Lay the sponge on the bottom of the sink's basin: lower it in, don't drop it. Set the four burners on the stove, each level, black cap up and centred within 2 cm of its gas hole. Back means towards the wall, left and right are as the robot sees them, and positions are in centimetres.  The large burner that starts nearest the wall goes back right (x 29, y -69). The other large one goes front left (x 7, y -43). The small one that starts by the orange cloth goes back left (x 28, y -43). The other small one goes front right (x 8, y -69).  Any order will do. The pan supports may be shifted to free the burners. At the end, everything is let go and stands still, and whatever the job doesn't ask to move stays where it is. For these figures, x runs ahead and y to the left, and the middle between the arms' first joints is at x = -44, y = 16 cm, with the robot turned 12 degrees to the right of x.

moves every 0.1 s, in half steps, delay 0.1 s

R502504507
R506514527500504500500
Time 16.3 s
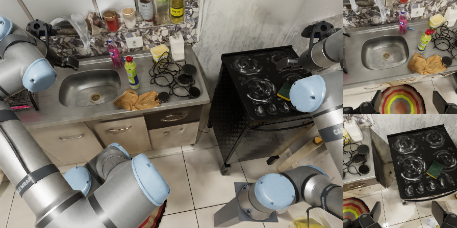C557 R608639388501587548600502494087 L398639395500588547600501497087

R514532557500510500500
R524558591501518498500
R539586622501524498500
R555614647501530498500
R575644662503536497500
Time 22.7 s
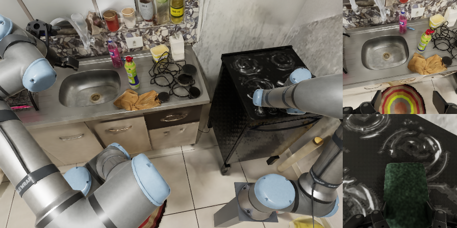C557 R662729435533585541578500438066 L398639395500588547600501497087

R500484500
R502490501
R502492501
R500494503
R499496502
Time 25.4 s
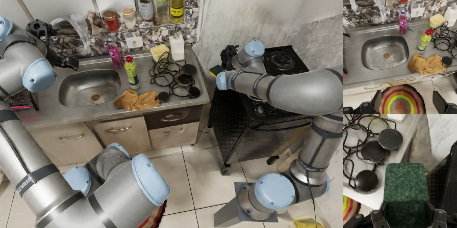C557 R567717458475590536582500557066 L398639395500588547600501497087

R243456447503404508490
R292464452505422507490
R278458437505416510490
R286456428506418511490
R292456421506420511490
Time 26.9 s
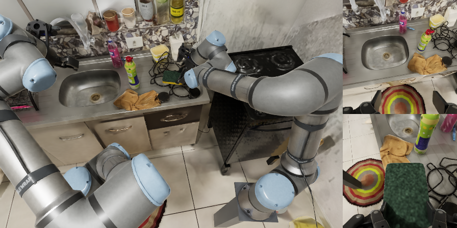C557 R505704441447585508514500599066 L398639395500588547600501497087

hold
hold
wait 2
L503502508500506500500
L516506530498520499500
L534516564497542500500
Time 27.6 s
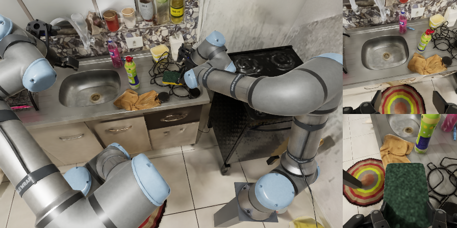C557 R505705441448585508514500599066 L398639395501588547600501497087

L562530605496566499500
L597550644496592499500
L639576676496616499500
L685604695497634497500
L657588655500608497500
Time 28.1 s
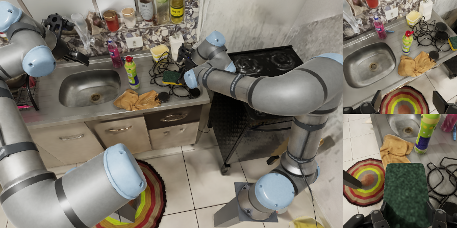C557 R505704441447585508514500599066 L408644412518589542592500461087

L697612652501614496500
L650586605501582496500
L694614607502596494500
L736644601502606491500
L699622580504588493500
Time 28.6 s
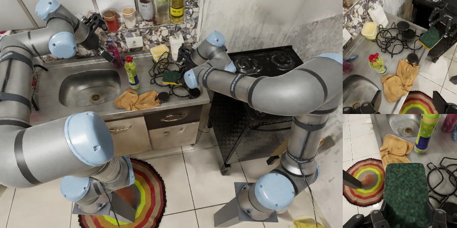C557 R505704441448585508514500599066 L434660433539589525557499418087

L734646568504596490500
L673610543504570493500
L697626530504576490500
L704634517504576490500
L703634506504572490500
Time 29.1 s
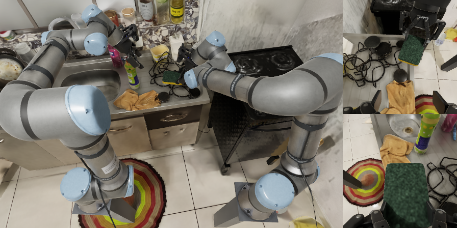C557 R505704441448585508514500599066 L465679443550586506515499401087

L670614498502560491500
L617580494501540493500
L571550496501524496500
L537526498500512497500
L517514499501506498500
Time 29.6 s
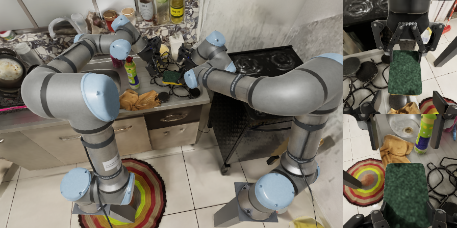C557 R505704441448585508514500599065 L488694443553584493487500401087

L508506499
L504504501
hold
hold
hold
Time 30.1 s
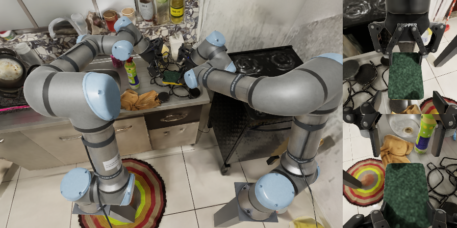C557 R505704441448585508514500599065 L489695443554584492485500401087

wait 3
L501508498
L507516498
L510524498
L513530498
L515534498
L515534498
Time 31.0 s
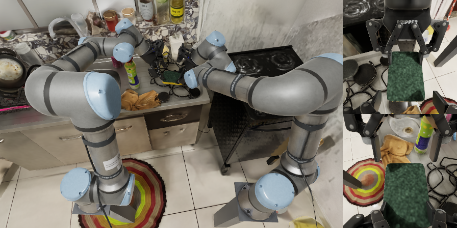C557 R505704441448585508514500599065 L490697443554584492485500401087

L515534498
L518532497
L518532497
L518530497
L518526497
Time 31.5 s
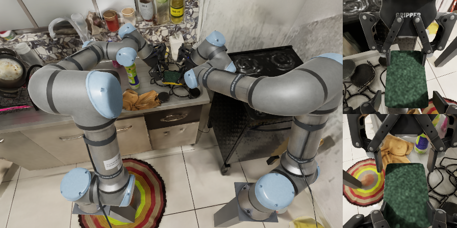C557 R505704441448585508514500599065 L493703443554584492485500401087

L515522498
L513518498
L511516499
L508512499
L506508500
